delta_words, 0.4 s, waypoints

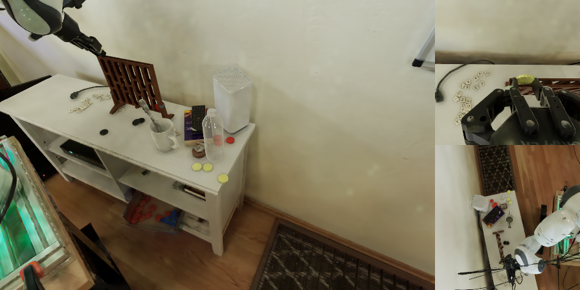R -452 310 825, 26 80 54, 90 0 -43, 31. Camera 570, -3 70 72, 100 4 0

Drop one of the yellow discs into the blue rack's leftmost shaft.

R left 1 down 5 near 1 tipaway 0 close 25
